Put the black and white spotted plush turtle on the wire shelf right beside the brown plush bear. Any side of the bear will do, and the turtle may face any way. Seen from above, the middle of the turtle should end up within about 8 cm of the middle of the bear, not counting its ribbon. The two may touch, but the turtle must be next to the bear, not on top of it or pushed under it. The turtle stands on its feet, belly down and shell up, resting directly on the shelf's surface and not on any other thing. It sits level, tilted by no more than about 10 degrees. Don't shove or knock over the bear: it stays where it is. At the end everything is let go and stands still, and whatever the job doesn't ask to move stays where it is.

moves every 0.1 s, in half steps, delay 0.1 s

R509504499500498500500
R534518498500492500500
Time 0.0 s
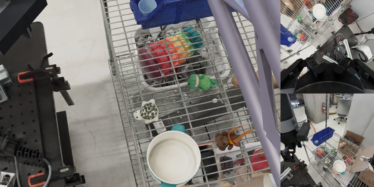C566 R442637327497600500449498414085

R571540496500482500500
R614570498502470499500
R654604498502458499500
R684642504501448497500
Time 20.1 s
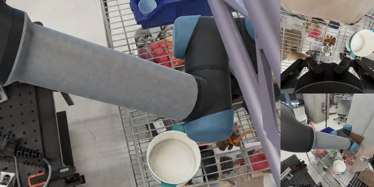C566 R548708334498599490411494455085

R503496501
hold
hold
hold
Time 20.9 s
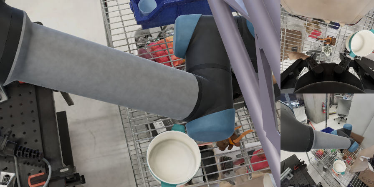C566 R549707334499599490411494455085

hold
hold
hold
hold
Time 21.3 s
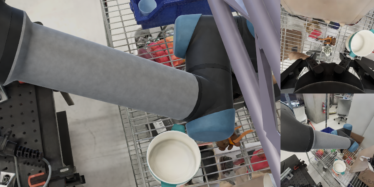C566 R549707334499599490411494455085

hold
hold
hold
hold
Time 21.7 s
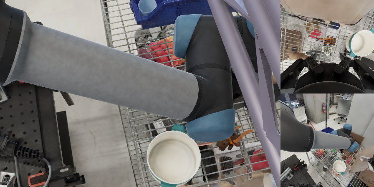C566 R549707334499599490411494455085

done
